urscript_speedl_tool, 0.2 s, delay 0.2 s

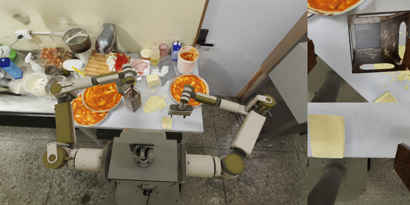R 186 1165 496, 1 100 10, 100 0 -6, 84. L -174 1042 636, -14 98 13, 72 1 69, 84. Camera 1326, 1 89 46, 100 -1 0

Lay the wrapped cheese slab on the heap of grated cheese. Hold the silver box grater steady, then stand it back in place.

speedl(in_tool([-0.005, -0.088, 0.176, 0.06, 0.07, -0.03]), a=5) # right
rq_move(0) # right
speedl(in_tool([-0.002, 0.000, -0.002, 0.00, -0.01, 0.02]), a=5) # left
rq_move(0) # left
